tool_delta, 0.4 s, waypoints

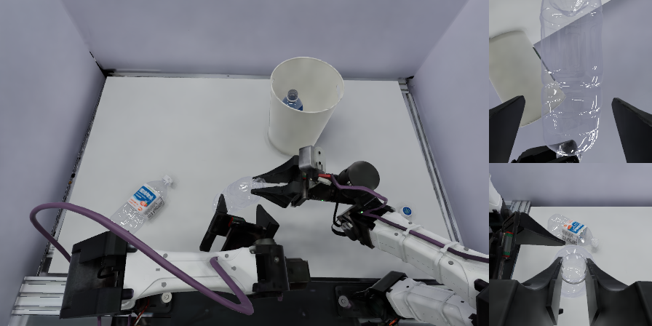R 32 547 236, -99 -9 9, 10 -6 99, 24. L -6 618 211, -24 58 78, -88 -46 7, 93. Camera 799, 1 88 47, 100 -1 0

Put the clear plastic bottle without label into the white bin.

R569580495471494512476 L569551486497523470501
